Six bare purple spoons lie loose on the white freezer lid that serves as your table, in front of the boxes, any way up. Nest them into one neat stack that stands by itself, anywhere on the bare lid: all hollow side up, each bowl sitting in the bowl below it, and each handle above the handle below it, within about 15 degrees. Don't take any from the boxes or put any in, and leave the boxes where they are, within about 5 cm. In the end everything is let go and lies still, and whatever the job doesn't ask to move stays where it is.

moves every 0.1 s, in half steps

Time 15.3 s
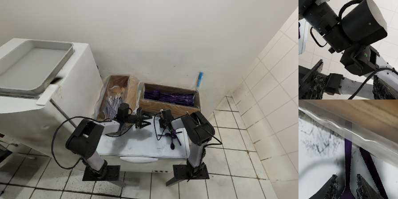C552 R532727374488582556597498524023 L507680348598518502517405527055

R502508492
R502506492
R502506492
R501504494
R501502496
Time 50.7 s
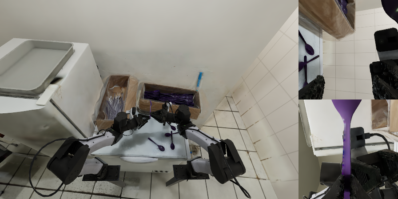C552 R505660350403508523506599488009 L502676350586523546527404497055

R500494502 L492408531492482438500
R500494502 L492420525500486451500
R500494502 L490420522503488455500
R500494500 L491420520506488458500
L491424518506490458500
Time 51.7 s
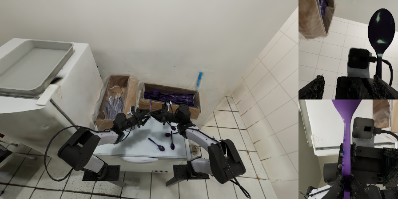C552 R505659350403508523505599489009 L504670356586503551491402520055

L492434506518492478500
L491434504521494480500
L491440502522494485500
L493442502522494487500
L493446502522494487500
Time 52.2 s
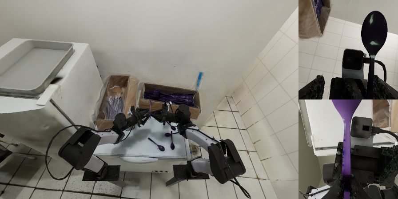C552 R505659350403508523506599489009 L504668356585499552487403519055

L494448501519496488500
L494454499517498490500
L497464497513498491500
L497472497510498494500
L499480498507500496500
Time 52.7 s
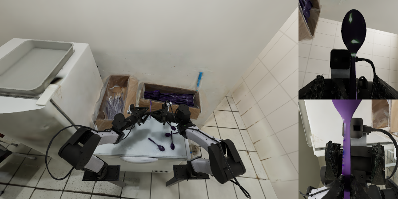C552 R505659350403508523506599488009 L503663357584492554483402513055

L499488496
L501494496
hold
hold
hold
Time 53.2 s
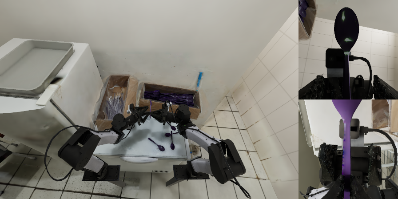C552 R505659350403508523506599488009 L503661357584490554482402511055

L502504499
L502504499
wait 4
L504502501499500494500
L509502504499502487500
L513502507497502487500
L514508510497502489500
L512498511498500491500
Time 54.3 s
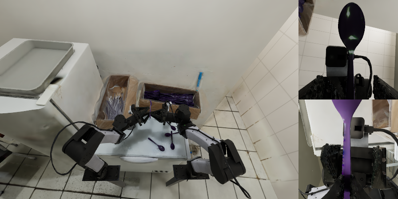C552 R505659350403508523506599489009 L505662356585487551477403513055

L509494513501498494500
L507494514
L504494515
L504496515
L504496515
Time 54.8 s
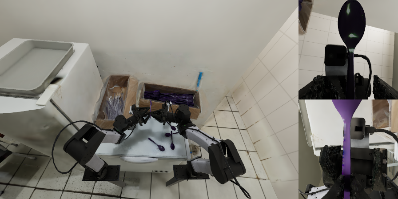C552 R505659350403508523506599489009 L506662356585486551476404513055

L504496515
L503498513
L500498508
hold
hold
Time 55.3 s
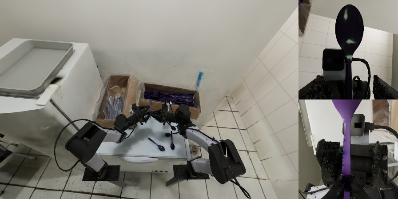C552 R505659350403508523506599489009 L506661358584485552475404512055

L500500500500500500460
L500502500498500500460
L500502500498500500463
L500502500500500500484
L500500500500500500493
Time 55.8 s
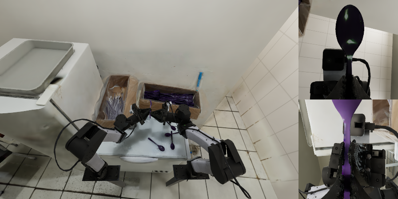C552 R505659350403508523506599489009 L506661358584485552475404512007

L500500500500500500493
L500500500500500500493
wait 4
R500502500500500500526
R500502500500500500526
R500502500500500500519
hold
hold
hold
R519504496 L488510489501500502493
R538508495501500496500 L479520476502500507493
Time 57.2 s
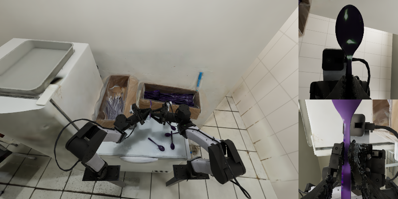C552 R506658351403508524505599490033 L506661358584484552475404512007

R562524492510496484500 L477534468511500521493
R571544486515490471500 L479544460518500535493
R567566486516486461500 L483540461528500546493
R561572486519482457500 L487546462528502552493
R553582484519478455490 L491562461527506558493
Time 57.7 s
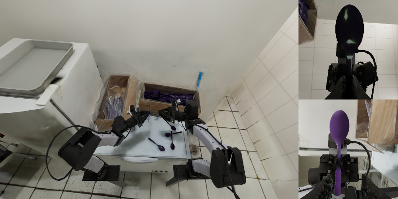C552 R520663354407522528525597505031 L504664353585491553491400498007

R551596484515478454490 L495576462524508561493
R547608483511478455495 L498582458524512563493
R547608483513482456500 L498584458524514563493
R548604489515484454500 L498582456524518561493
R548598497518484453500 L501578453525520560493
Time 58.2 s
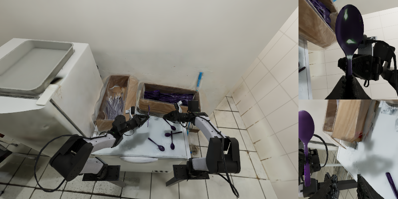C552 R529678355414544525549584522024 L503672350586511551523404482007

R546596505520484453500 L504572451527524558493
R545596509520486453500 L506564452528528556493
R545596509520488453500 L505558456530530555493
R545598511520488453500 L508550459531532551493
R544602515520490453500 L508544459531536549493
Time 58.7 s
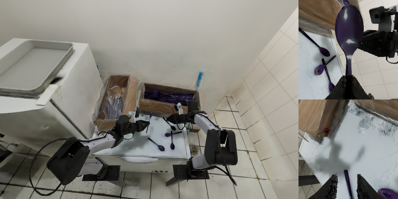C552 R537692359428563528568561539024 L504683345585531543548420464007

R544608515520490453500 L508542459532538547493
R542612514520490453500 L506542458530540544493
R539610516520490453500 L507544456530542544493
R537608519522490454500 L507546456528544544493
R534606521522490454500 L507550456527546542493
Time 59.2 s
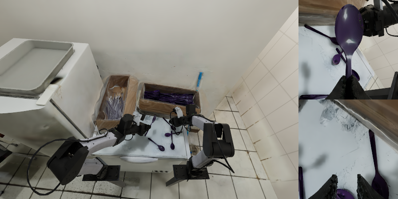C552 R544709363446576536580533550024 L505688341583545534556443440007

R525606523523488454500 L504556458525548541493
R522604526524490452500 L503560455523548541493
R515594524523490458500 L503556453522550538493
R508580525522492462500 L503552453520552536493
R506554516514496475500 L503552455520554536493
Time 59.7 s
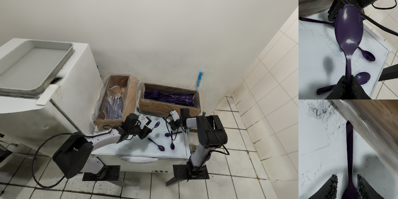C552 R547724368463582544581505559024 L507696338578558523550466420007

R505536505508498483500 L501552455519556533493
R505526495502500492500 L501552453517558531493
R504528484497500495500 L498552450515558530493
R501530478493500496500 L498550448514560528493
R500532473490500498500 L499550446512562526493
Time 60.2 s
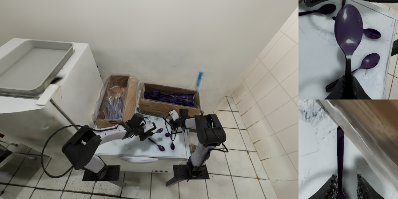C552 R548725371467581549581498559024 L510704335571570511528487405007

R499528477490500498500 L496550448511562523493
R497518485494500499500 L496550448507562522493
R499508494 L494548447505564520493
R499502498 L495546445504566517493
L491546444503566515493
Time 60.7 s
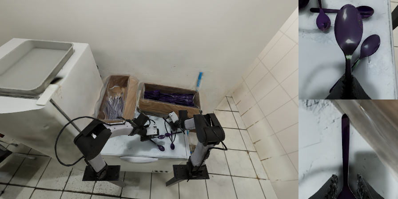C552 R547728368468583546581498559024 L512712333563578498497500400007

L489548442501566515493
L489546442499566514493
L489544442495566511493
L487532445492552508493
L482528446488546507493
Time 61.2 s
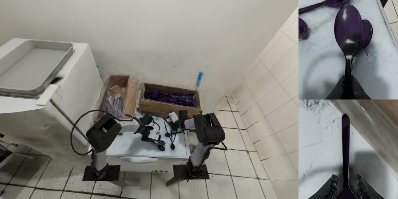C552 R547728368468583546580498559024 L514719331554583486465507407007

L480524446486542507493
L482524448486540507493
L480522448484536506493
L480520448482534506493
L480520448483534504493
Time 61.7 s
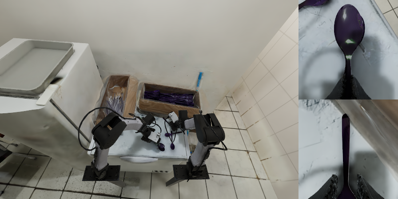C552 R547728368468583546580498559024 L515723331550584479448509415007

L480520448482534506493
L478514447480526505493
L479506450478518505493
L477502451478512505493
L479500452478510505493
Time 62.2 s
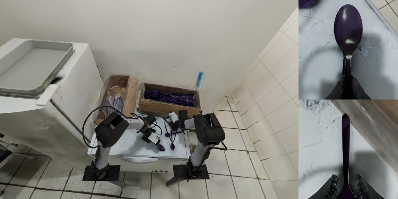C552 R547728368468583546580498559024 L515725330547585476440511420007

L478500454478508505493
L478500454476508505493
L481502458478506505493
L482502465482504506493
L485502476488502507493
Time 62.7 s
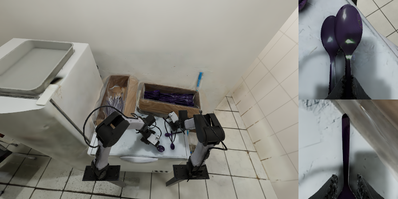C552 R547728368468583546581498559024 L513725325546583468438504422007

L489502485493500504493
L494502492
hold
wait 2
L504504507
L511504515501498502493
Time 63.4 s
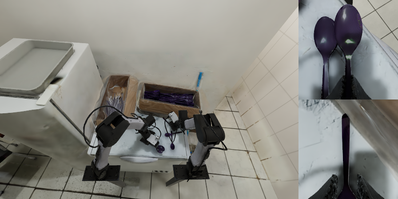C552 R547728368468583546581499559024 L512725324544583466437501422007

L517504523
L520500528504496501493
L519500525504496501493
L514502520503494503493
L513504522503494503493
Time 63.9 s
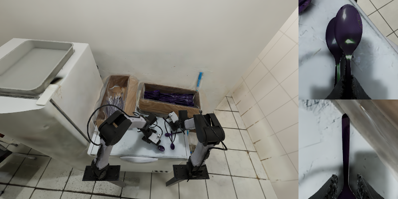C552 R547728368468583546581499559024 L515726327545583466437502422007

L513504522503494503493
L513502522503494503493
L508502518503494503493
L505502514503494505493
L502502511501494504493
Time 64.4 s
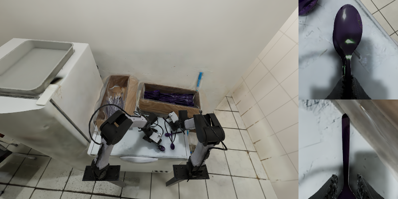C552 R547728368468583546581499559024 L517726329545583467438503422007

L502502511501494504493
L502502511503494505493
L502502511503494503493
L502502511
L502502509
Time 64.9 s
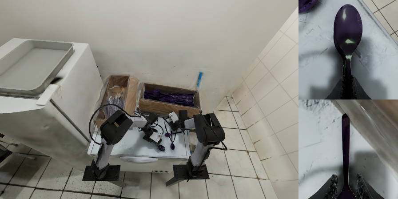C552 R547728368468583546581499559024 L517726329545583467439501420007

L502500509
L502500507
L503500505
L503498505
L503498503
L503498503
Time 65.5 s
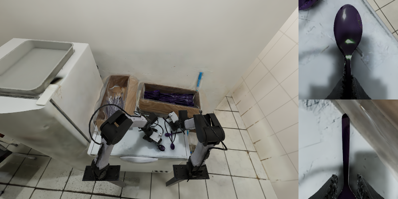C552 R547728368468583546581499559024 L517727330544584468440502420007

L503498503
hold
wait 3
R497504503500498502500 L500504500
R494510507501496502500 L500508500
R494508507 L500508500
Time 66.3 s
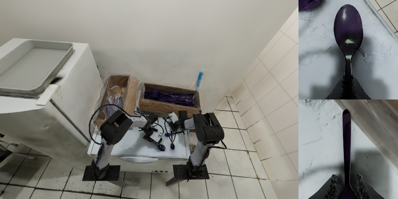C552 R547730367468584545581500559024 L517726330545584469440503420007

R492504515503494503500 L499512498
R489498520506494501500 L499516498
R488498522507494504500 L497518497
R486496525510494502500 L497518495
R486498525508494502500 L497516495
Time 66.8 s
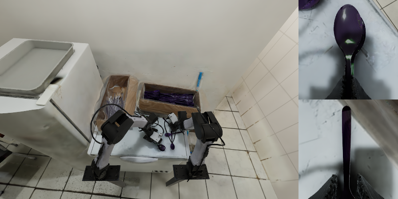C552 R547732368467583545580499560024 L518728331546584470440504420007

R488498522505496503500 L495514495
R492498517 L495512495
R493498511 L494512492
R494498509 L494512492
R494498509 L494510492
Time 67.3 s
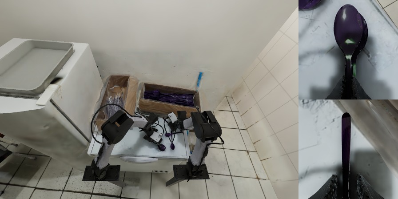C552 R546732370466582546580499560024 L518728331546584470440504420007

R496498507 L492510492
R497498505 L492510492
R497498503 L494508492
R497498503 L494506492
L494506492
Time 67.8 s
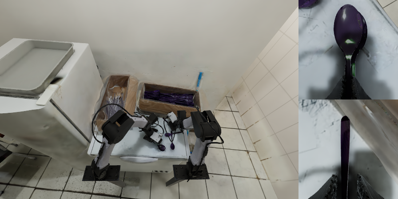C552 R546732370466582546580499560024 L518729331546584470440503420007

L493504494
L495502495
hold
hold
R498498500500498500476 L500500500498502501517
